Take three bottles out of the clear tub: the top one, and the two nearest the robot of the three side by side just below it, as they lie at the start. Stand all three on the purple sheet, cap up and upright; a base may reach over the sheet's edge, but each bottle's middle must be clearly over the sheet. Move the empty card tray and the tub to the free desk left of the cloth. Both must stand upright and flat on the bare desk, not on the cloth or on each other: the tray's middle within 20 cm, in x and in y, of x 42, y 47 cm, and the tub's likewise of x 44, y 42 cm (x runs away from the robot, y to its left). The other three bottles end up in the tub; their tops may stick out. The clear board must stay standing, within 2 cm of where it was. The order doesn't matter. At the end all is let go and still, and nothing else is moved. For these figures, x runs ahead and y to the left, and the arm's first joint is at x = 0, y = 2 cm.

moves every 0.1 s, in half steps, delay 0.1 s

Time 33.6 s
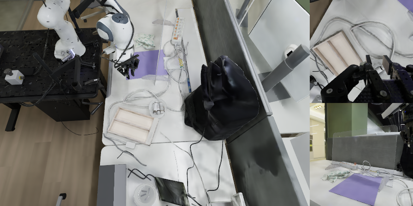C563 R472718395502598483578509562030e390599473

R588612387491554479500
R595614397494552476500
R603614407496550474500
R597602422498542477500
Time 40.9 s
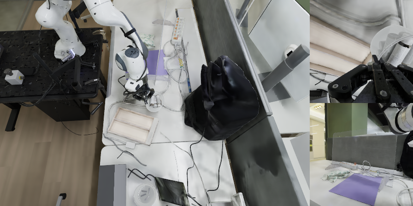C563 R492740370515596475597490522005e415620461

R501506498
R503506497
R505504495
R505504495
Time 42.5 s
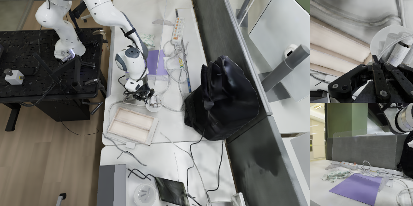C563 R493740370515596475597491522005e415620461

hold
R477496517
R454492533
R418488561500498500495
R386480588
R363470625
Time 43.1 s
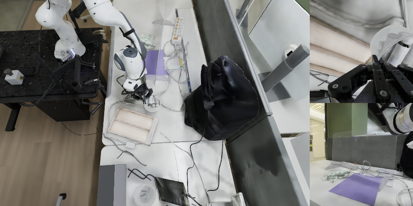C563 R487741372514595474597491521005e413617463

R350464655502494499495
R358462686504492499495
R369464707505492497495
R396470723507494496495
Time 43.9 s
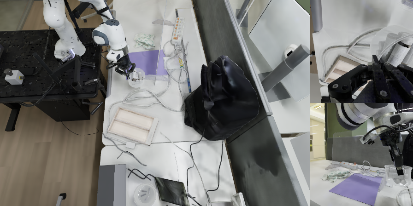C563 R463736419514595470596495527005e388596481

R495496724512498493495
R497496716512498495495
R500492705511500497495
R502490697508498500495
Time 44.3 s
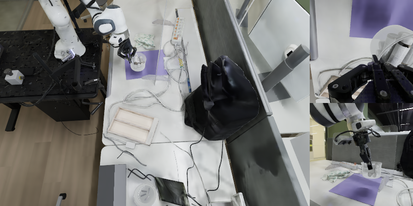C563 R465736451517595474595490529005e379593482

R503490693
R501490691
R499492690502498501495
R494492687
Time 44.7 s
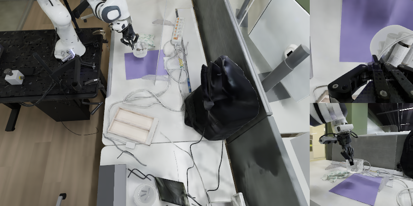C563 R467736481519595476595489531005e377592485

R491492684501500502495
R483494682
R476498678499500504495
R466502677
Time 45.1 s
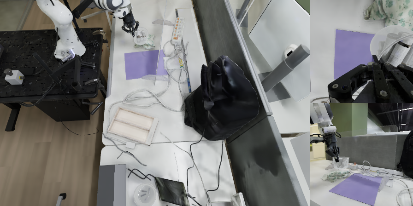C563 R466735511520596478594488532005e377592492

R458506675497498505495
R454508674
R450508673
R451508671495500503495
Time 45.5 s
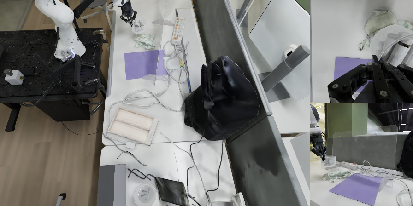C563 R459736539520596479593488534005e378594502

R451510671
R457530656
R461548641495500505495
R474580599495502505495
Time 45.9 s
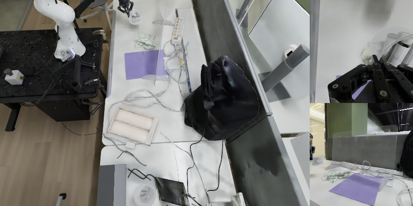C563 R452738565521596480593487536005e379597514

R485602564495502505495
R495610536495504505495
R500612523
R500590515
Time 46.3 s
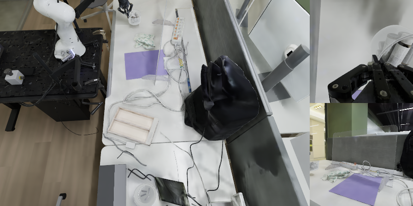C563 R450752572520595477593489536005e383604526

R499568512
R496538509
R494516507
R493504504
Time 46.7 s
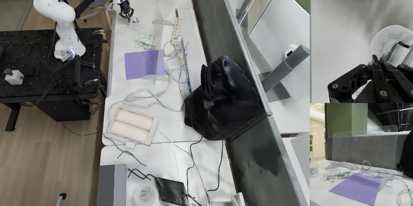C563 R451760574520595476593489536005e387610533

R490504499
R488504499
R488504499
R490504497
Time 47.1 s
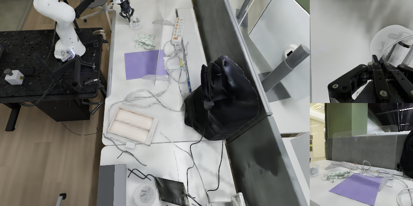C563 R451760574519595477593489534005e387610533

R490504497
R493504496
R493504496
R493504496
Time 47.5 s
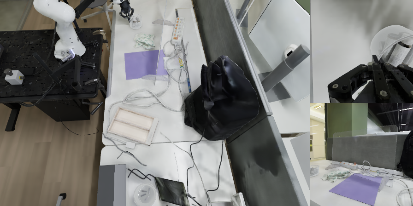C563 R451760574519596477594490534005e387610533

R493504494
R495502495
R495502495
R495502495
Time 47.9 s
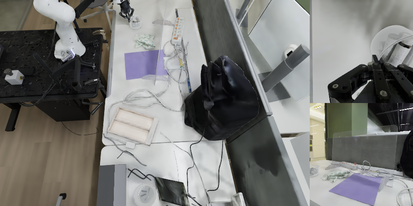C563 R451760574519596477593490535005e387610533

R495502495
R497502495
R497502495
R499502496
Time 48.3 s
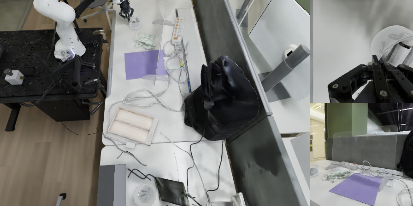C563 R450761574518596477593490535005e387610533

R499500496
R499500496
R499500496
R499500496
R499500496500500500523
R499500496500500500523
R501498498500500500521
R507494506502500499512
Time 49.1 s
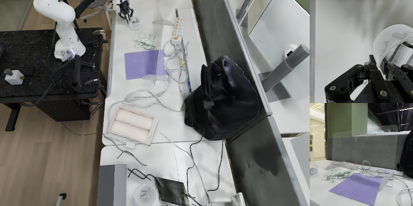C563 R448762572517595476593492535025e387610533

R511490513
R511490513
R508476517
R506462518
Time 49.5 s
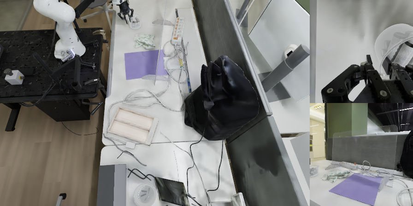C563 R449761573518595476593491535028e386610533

R503444519497504497500
R500432516490508497500
R509440515478516496500
R519452513470524494500
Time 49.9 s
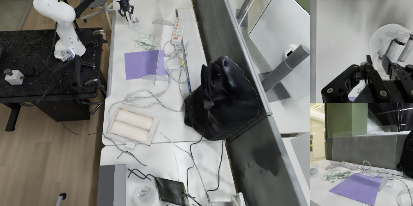C563 R450754575518595473594492533028e385608532

R520474511474522495500
R527492509473522493500
R531506506473522493500
R534512505473522493500
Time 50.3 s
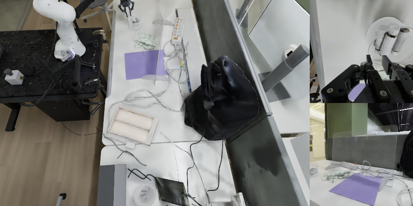C563 R451749576516590460597494525028e384610534

R531514508479518492500
R531512508479516492500
R529508508479518492500
R529506508477518492500
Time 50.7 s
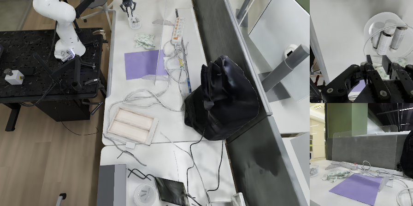C563 R454749576514586451598495519028e385615540

R531504508477520492500e501562558
R525506509482514491500e497552549
R521508508487510493500
R515508506491506494500
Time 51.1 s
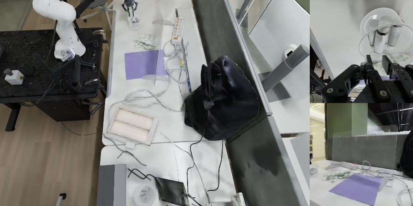C563 R456750577512582444599495514028e386620544

R512504503493506494500
R510502501495506495500
R508500500495504495500
R506502500497504495500
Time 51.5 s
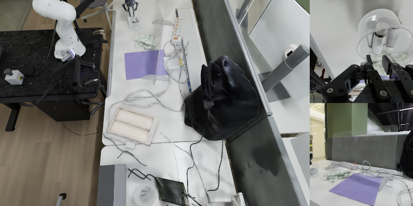C563 R457750577512581442599495512028e386622546

R504502501
hold
hold
hold
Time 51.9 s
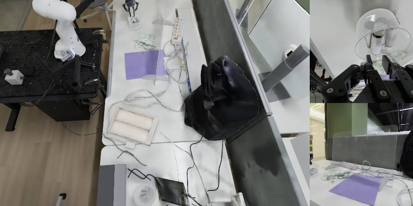C563 R458750578512580441599493511028e386623547

hold
hold
R503514497501494496512
R504528493504490491512
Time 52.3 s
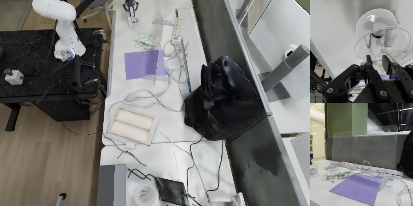C563 R458750578512580441599493511031e385623547

R506536491505488489509
R507536489506486487500
R507532489503488490500e481502509
R506526491502492492500e480504511
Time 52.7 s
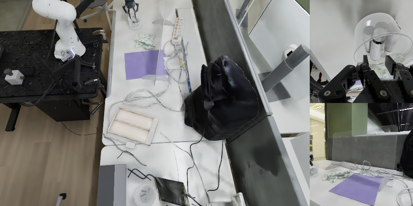C563 R458755577517580443598489514040e384624548

R506524493503494495500
R503526497505494497500
R501528496504496499500
R501526496
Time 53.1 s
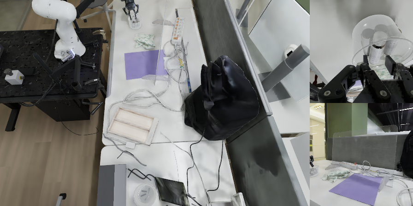C563 R460757577520579443598487516040e383625550

R499520496e490506508
R498514499e488502505
R498510501
R498508501504496501500
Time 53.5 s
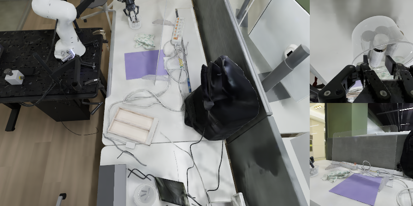C563 R460759576521579442598486515040e382627551

R498508499505496503500
R499508498503496503500
R497504495
R497502497
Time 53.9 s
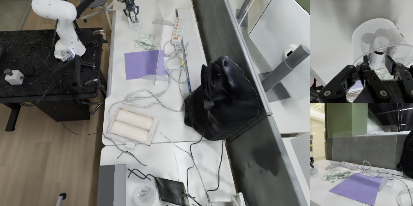C563 R460760577521580444598486517040e382627552

R496498499
R496496501
R498496501
R498496501
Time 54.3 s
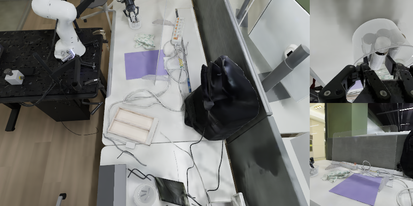C563 R460760577521580444598486517040e382627551

R498496499
R498496499
R498496499
R499496498
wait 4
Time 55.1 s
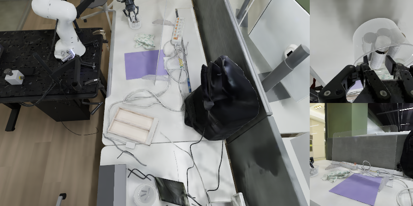C563 R459760576521580444598487517040e382626551

hold
hold
R502500501500500500460
R502500501500500500460
R502500501500500500464
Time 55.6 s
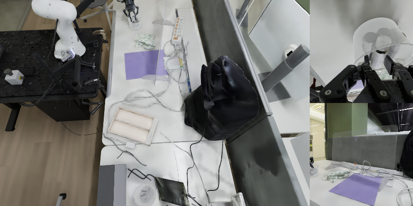C563 R459760576521580444598487517027e382626551

R502500501500500500473
R499500502500500500478
R499500502500500500478
R500500500500500500478
R501500502
R499500502
R499500502
hold
R499490502
R498482501
R496458501
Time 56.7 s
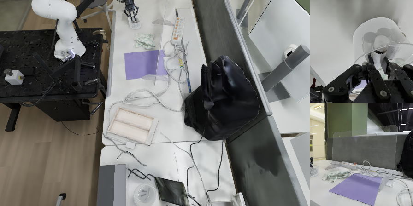C563 R459759576521581445598487517022e382625551

R494436500
R493406486497494505490
R493386471493486511490e472432449
R495402439486470523490e482432443
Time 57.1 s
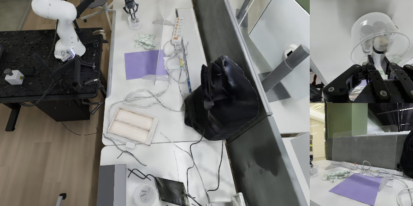C563 R460750577520581445598489519022e381621547

R496426414479456534490
R497456396475446541490
R499476388474440545490
R501484386473440547490
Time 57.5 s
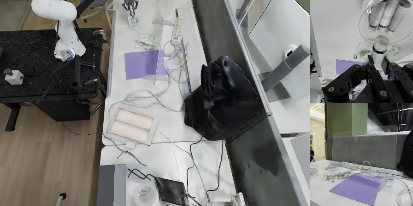C563 R460741565518579442590510542022e380613540

R502484391473438547490
R502482397475438547490
R501482401477436548490
R501482403477436548490
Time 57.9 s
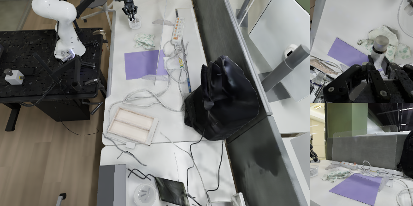C563 R460740549517575436568538562022e381609535

R503482403479436548490
R504484406479438546490
R506486406479438546490
R507488405481438549490
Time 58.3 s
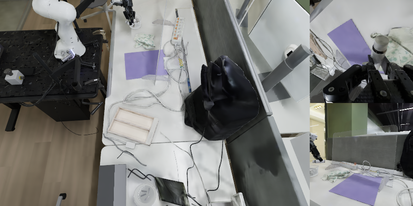C563 R460738535518571432534560572022e382605528

R507490405480438551490
R509492403480440551490
R511494404480440551490
R511498404478442550490
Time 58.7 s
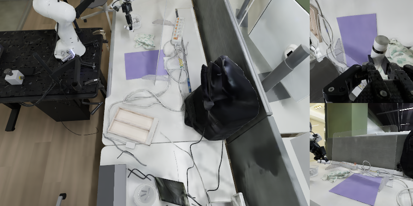C563 R460738520519569430494572569022e383602523

R513500404478442550490
R513504404478444552490
R515508405477444554490
R515510403477446554490
